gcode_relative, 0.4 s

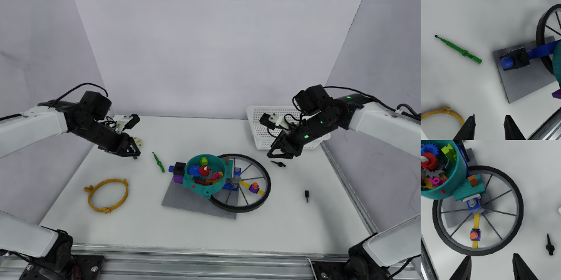R 289 -192 223, 24 52 -82, 87 -48 -5, 44. L 299 265 185, 30 -46 -84, -46 -84 29, 25. Camera -174 11 666, 75 0 -66, 2 -100 2

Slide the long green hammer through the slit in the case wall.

T1 G91 G1 X-18.2 Y-53.7 Z-11.3 A4.8 B-4.4 C-4.3 S42.7
T2 G91 G1 X14.7 Y-7.7 Z-13.0 A2.1 B6.2 C8.2 S24.1
